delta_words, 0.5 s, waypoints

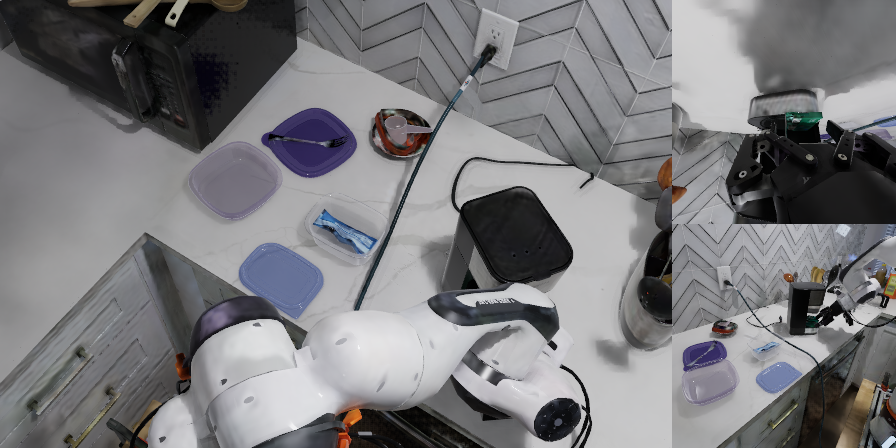R 275 1180 563, -5 68 73, -100 0 -7, 88. Camera 1237, 0 84 55, 100 0 0

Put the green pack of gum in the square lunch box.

R up 2 near 1 tipaway 0 close 32
